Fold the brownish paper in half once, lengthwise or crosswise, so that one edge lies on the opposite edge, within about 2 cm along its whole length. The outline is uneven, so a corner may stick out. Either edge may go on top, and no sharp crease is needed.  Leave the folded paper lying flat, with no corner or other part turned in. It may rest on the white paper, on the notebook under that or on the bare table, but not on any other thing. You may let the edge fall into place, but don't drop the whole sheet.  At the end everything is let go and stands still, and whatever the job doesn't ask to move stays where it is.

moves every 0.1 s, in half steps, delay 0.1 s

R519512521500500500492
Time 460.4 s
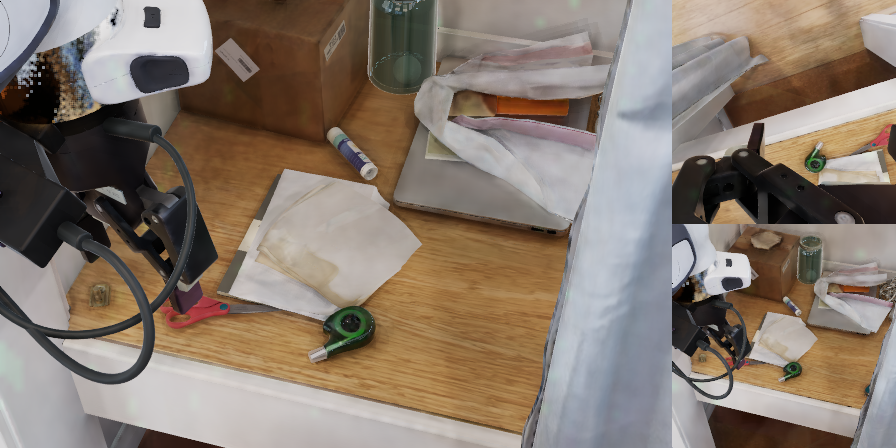C546 R467631361512599498421511560088e411544254

R536524542500502503492
R553534561500502503494
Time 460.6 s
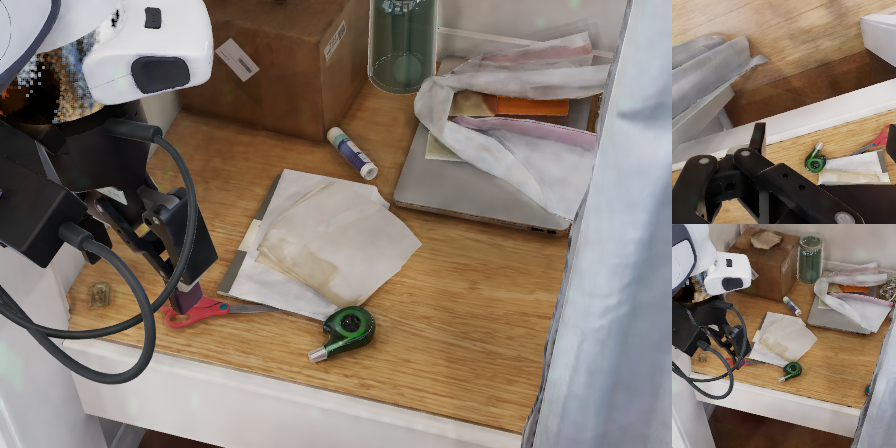C546 R467631362512599498421511560083e411544255

R553528556
R562528563500504503492
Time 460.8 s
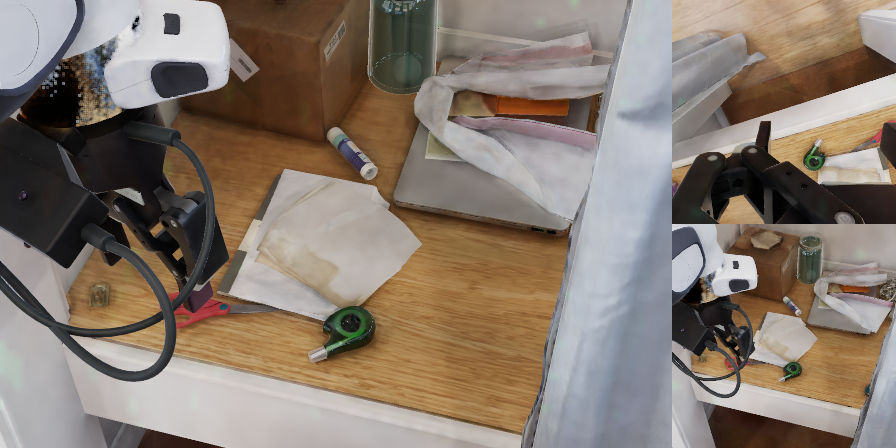C546 R470635366511599498421510561080e414542260

R567526570500504503492
R574528578500504503494
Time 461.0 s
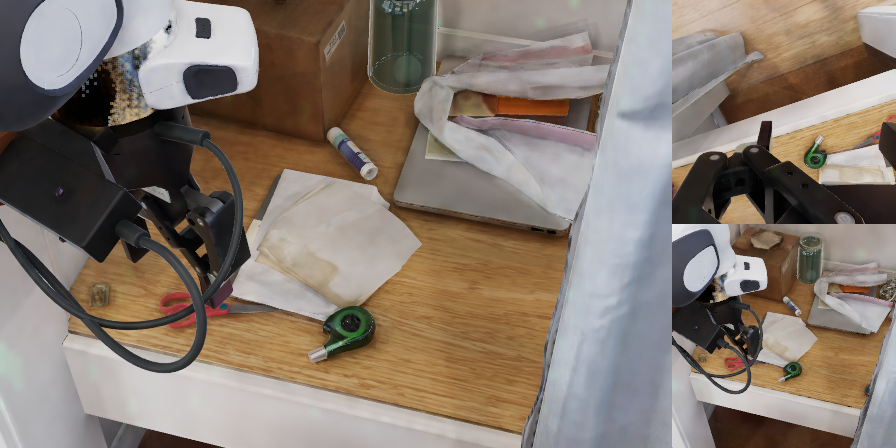C546 R474637369510599499422509562071e417540266

R562522563
R564524567499502502492
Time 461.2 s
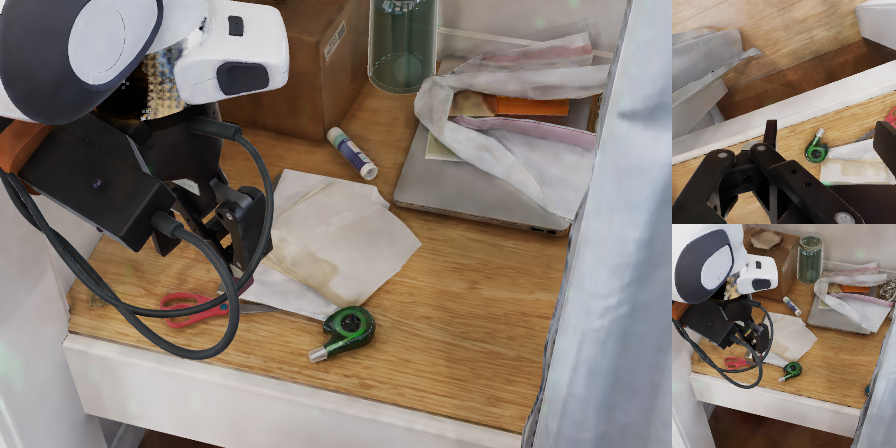C546 R477639373509600499422508563072e420539270

R566526571500502500492
R572528576502502501493
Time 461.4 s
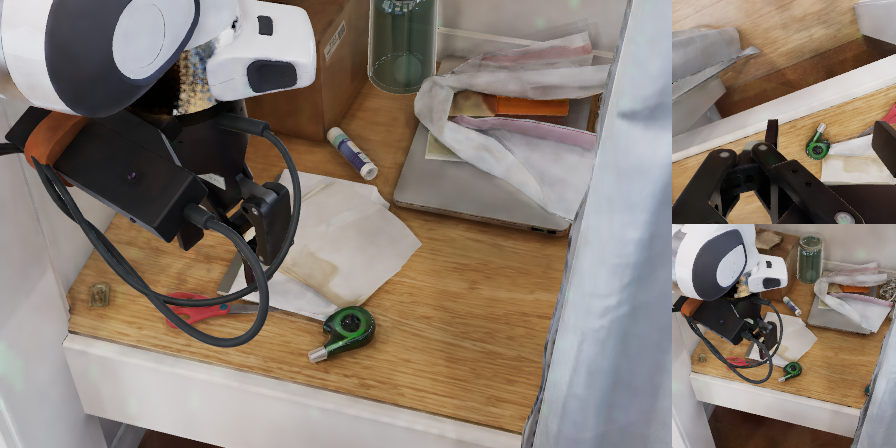C546 R481642377508600498423507563063e425538277

R561522565
R565526566499502502491
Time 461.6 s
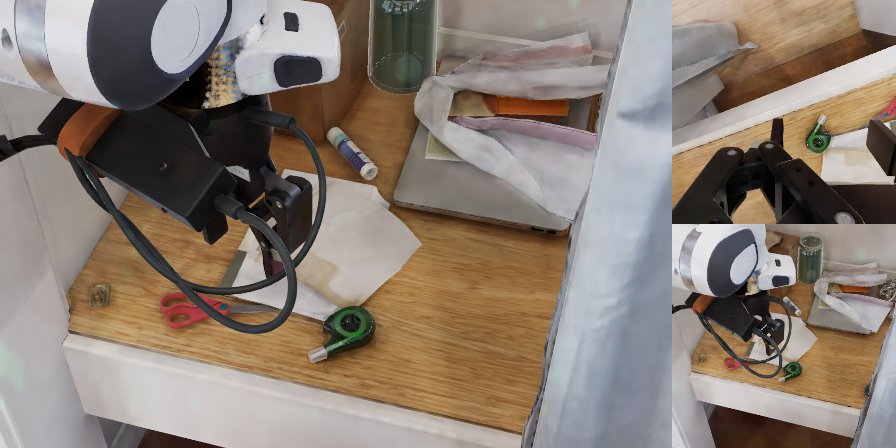C546 R484644381507600499423506564063e428538281

R567528570500502500492
R574530578500502500493
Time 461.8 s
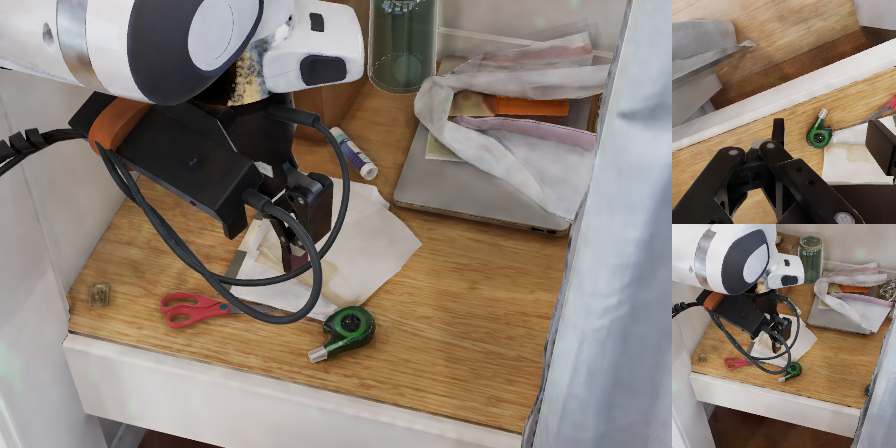C546 R487646384506600498423506564058e432539286

R562524566
R564526567502502501492
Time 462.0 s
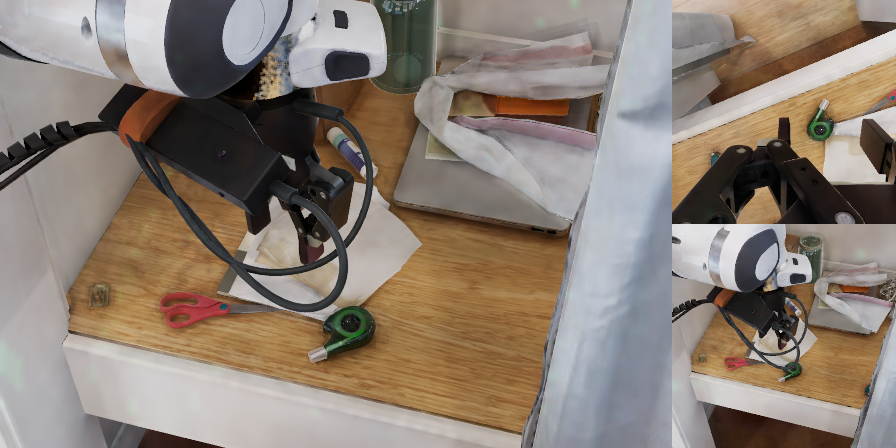C546 R492649390506600498424505564055e437540292

R569528571502504501492
R575530576502504501494
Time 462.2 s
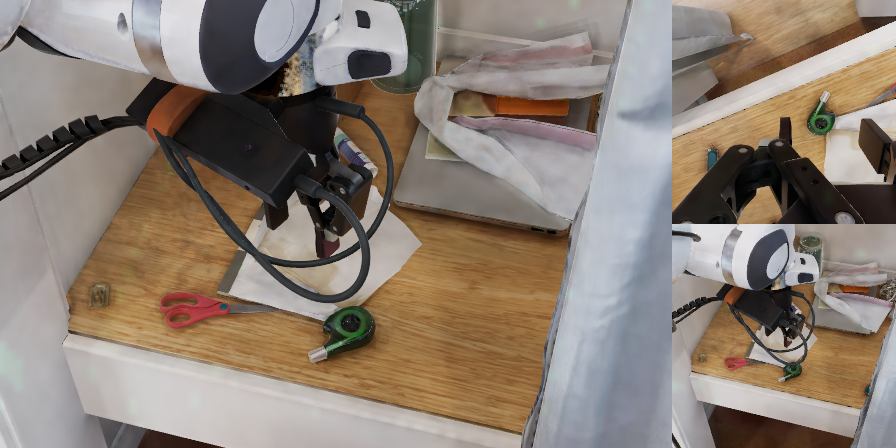C546 R494651393505600499424505565050e440541295

R564524564
R566528568500502500492
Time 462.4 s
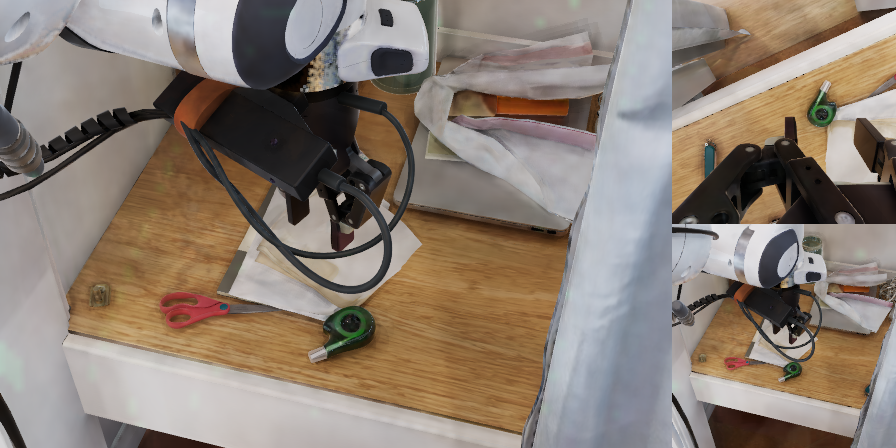C546 R498653397504600499425504565047e443542300

R569530571500502500492
R575532579502502501494
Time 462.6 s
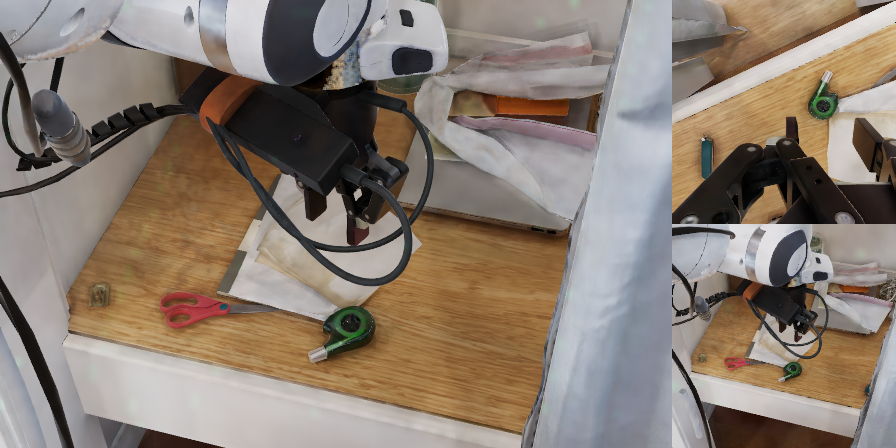C546 R501655401503600499425503566042e447544304

R564524564
R567526567500502500491
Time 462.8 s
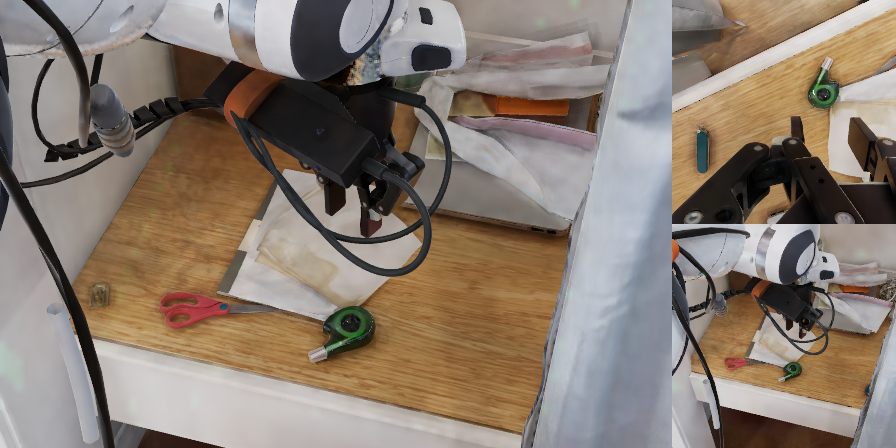C546 R505658405502600499425502566039e451547308

R568528568500502500491
R571528571500502500493
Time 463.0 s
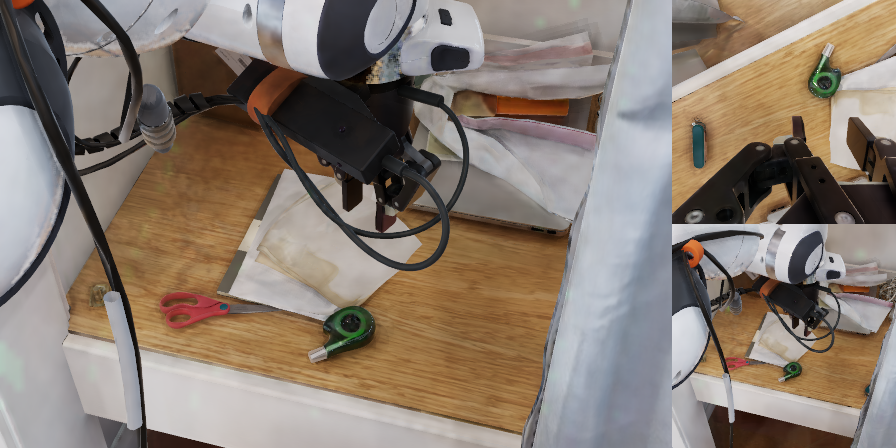C546 R509660410502600500426501567033e454550312

R562524560
R557522554497502500492
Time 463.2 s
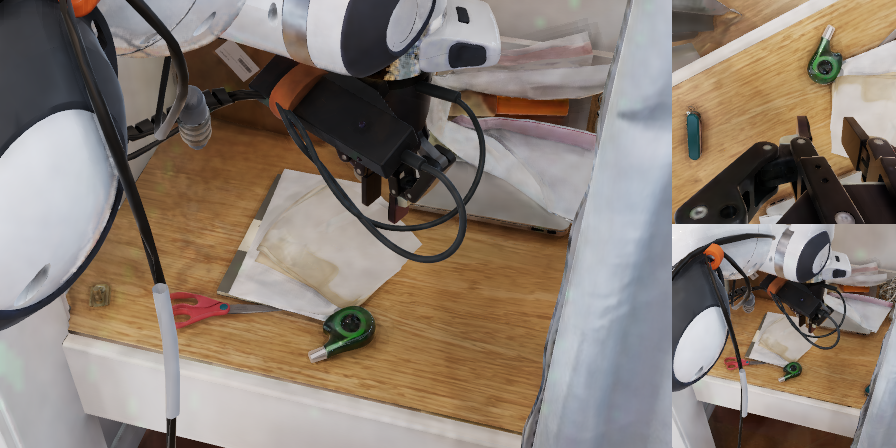C546 R513663414502600501426501568030e458553316

R550518546497502500493
R547512541497502500494
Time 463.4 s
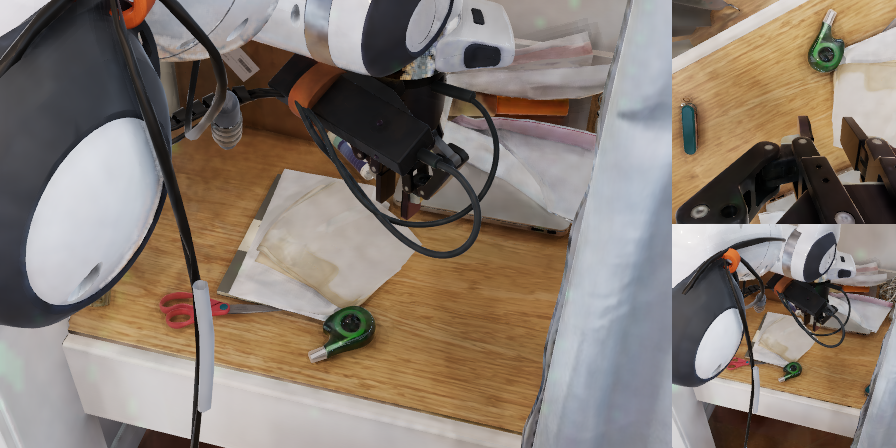C546 R516666418501600501427500568022e461557320

R542508537
R537506530
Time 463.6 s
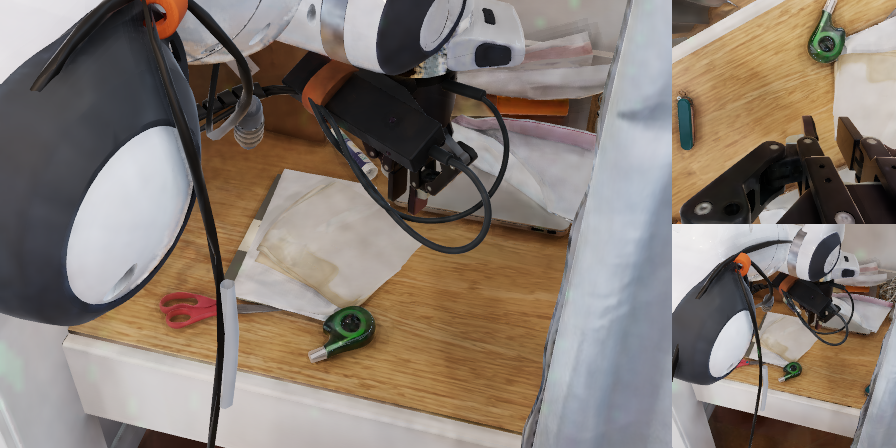C546 R518667420501600501427500569022e462559322

R533502526
R529502521
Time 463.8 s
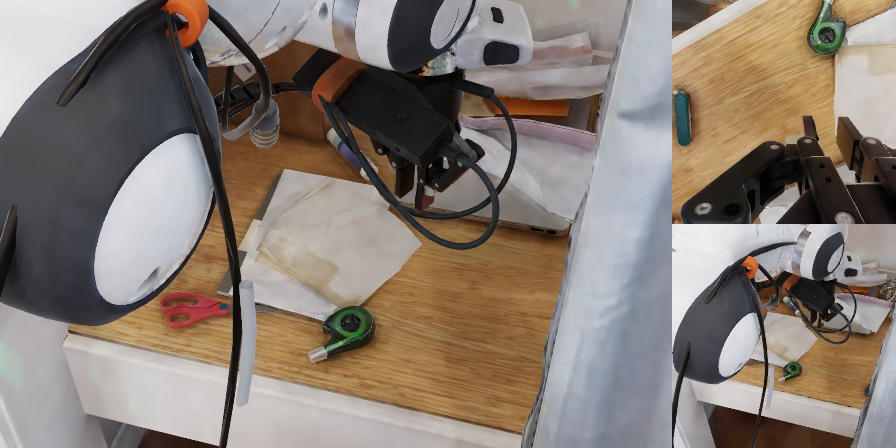C546 R520668422500600501427499569022e464561324

R527500517497500500500
R526500516
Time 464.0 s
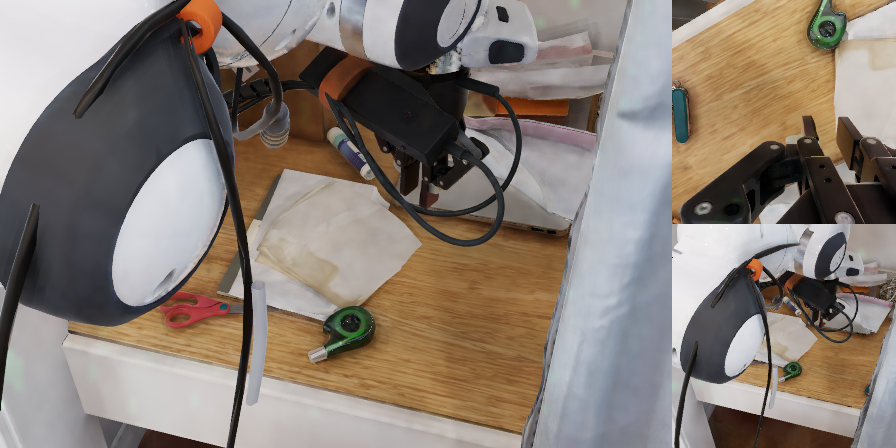C546 R521668424500600501428499569022e465562325

R526500516
R523498513
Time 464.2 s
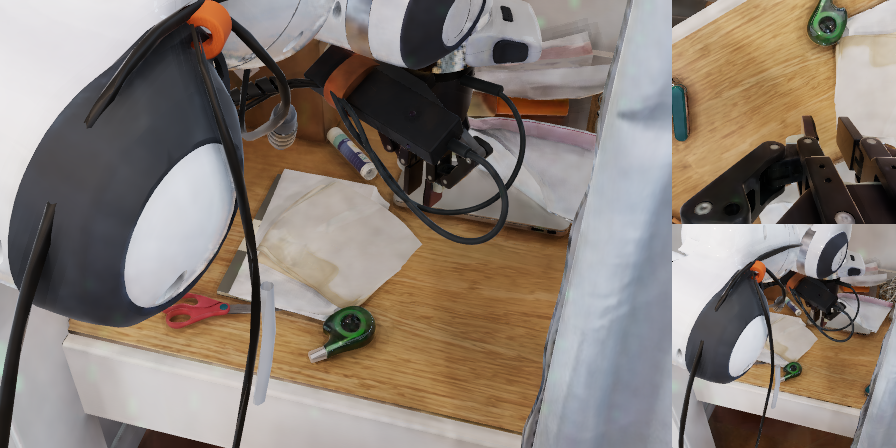C546 R522669425500600501428499569022e466564326

R519496508
R516494505
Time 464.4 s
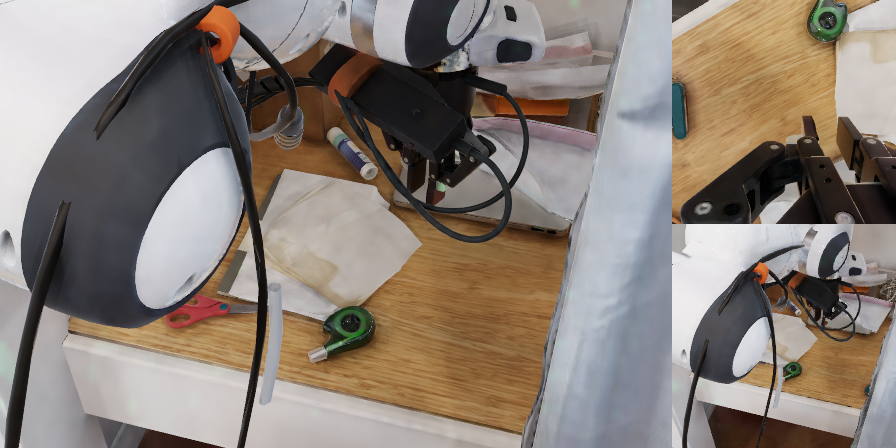C546 R523669426500600501428499569022e466565327

R513494503
R513492500
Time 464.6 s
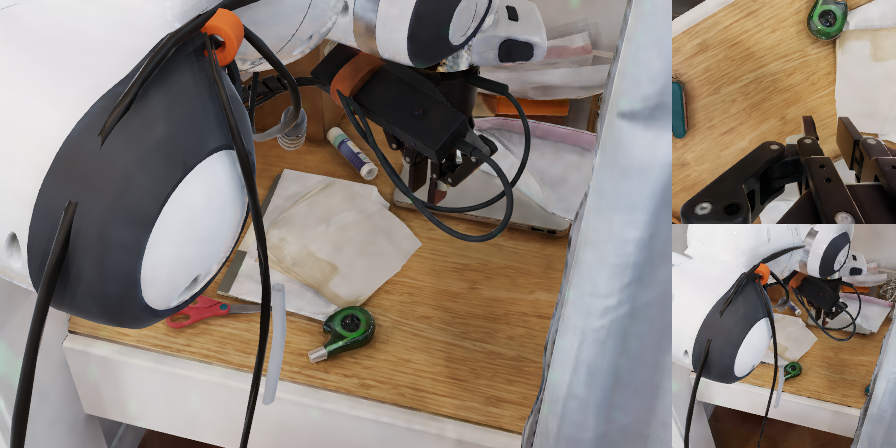C546 R523670426500600501428499569022e466565327

R513492500
R512494502
